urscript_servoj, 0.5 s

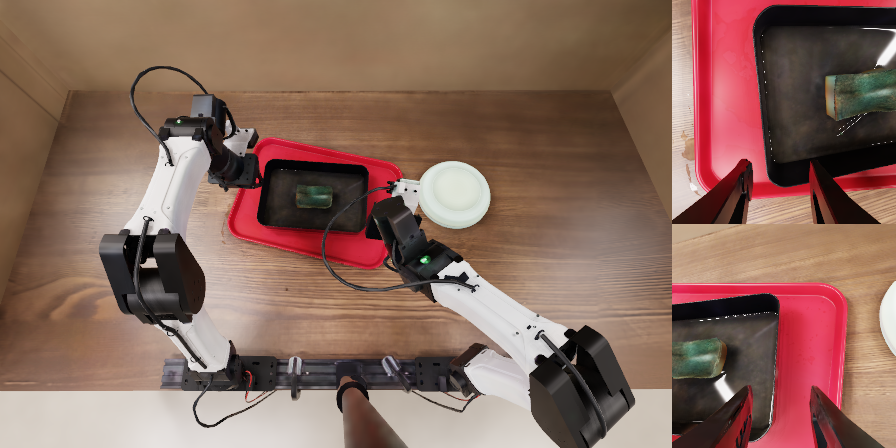R joints 35 80 43 -7 22 35, 341 -81 136, 77 10 -64, -6 -97 -22, 34. L joints 0 111 95 -65 14 7, 405 212 131, 16 -25 -95, -13 -96 23, 33. Camera 29 20 866, 35 0 -94, 0 -100 0
servoj([0.6143, 1.3883, 0.7542, -0.1201, 0.3761, 0.6190]) # right
rq_move(163) # right
servoj([0.0033, 1.9410, 1.6562, -1.1281, 0.2478, 0.1156]) # left
rq_move(164) # left

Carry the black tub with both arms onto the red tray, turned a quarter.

halt
